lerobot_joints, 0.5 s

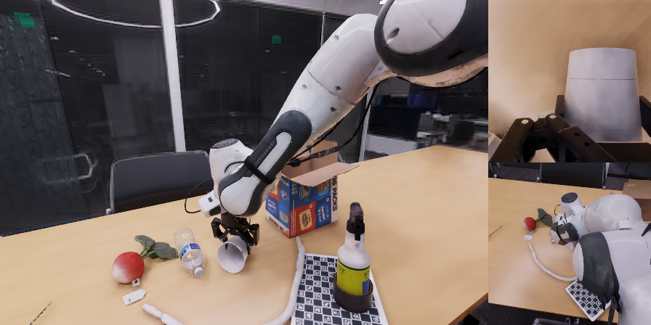R joints 11 42 10 -101 -25 143 -100, 633 214 35, 10 -12 -99, -68 -73 2, 72. Camera 56 434 501, 88 -38 -29, -40 -92 -2
{"j1.pos": 11.0, "j2.pos": 42.2, "j3.pos": 10.2, "j4.pos": -100.7, "j5.pos": -24.6, "j6.pos": 143.2, "j7.pos": -99.8, "grip.pos": 82}

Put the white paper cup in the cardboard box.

{"j1.pos": 11.7, "j2.pos": 42.3, "j3.pos": 9.7, "j4.pos": -101.0, "j5.pos": -25.1, "j6.pos": 143.9, "j7.pos": -98.4, "grip.pos": 82}
